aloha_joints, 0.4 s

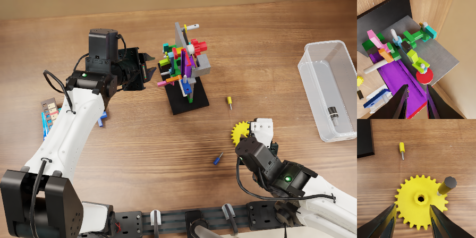R joints 44 43 14 -23 32 37, 207 -173 79, 74 -3 -67, -6 -100 -3, 39. L joints -12 85 66 -25 25 -105, 387 91 222, 54 -56 -63, 79 7 61, 22. Camera -41 47 891, 37 -2 -93, -8 -100 -1
[-0.215, 1.488, 1.158, -0.440, 0.442, -1.830, 0.24, 0.764, 0.754, 0.246, -0.408, 0.566, 0.639, 0.42]

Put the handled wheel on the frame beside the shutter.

[-0.249, 1.297, 1.020, -0.442, 0.289, -1.528, 0.24, 0.742, 0.805, 0.207, -0.373, 0.558, 0.651, 0.41]
